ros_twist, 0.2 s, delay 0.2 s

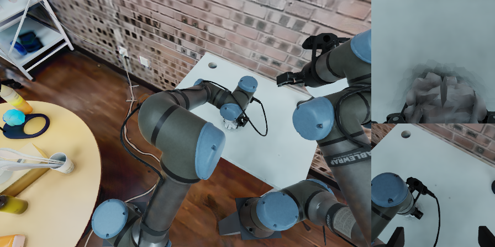R 370 -342 416, 48 -2 -88, -1 -100 1, 87. L 456 -234 13, 0 -1 -100, -59 -81 0, 69. Camera -81 46 935, 51 -3 -86, -4 -100 2

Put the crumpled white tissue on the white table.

right_twist: {linear: {x: 0.000, y: 0.000, z: 0.000}, angular: {x: 0.00, y: 0.00, z: 0.00}}
right_gripper: {position: 0.087}
left_twist: {linear: {x: 0.002, y: -0.002, z: 0.005}, angular: {x: 0.00, y: 0.00, z: 0.00}}
left_gripper: {position: 0.087}
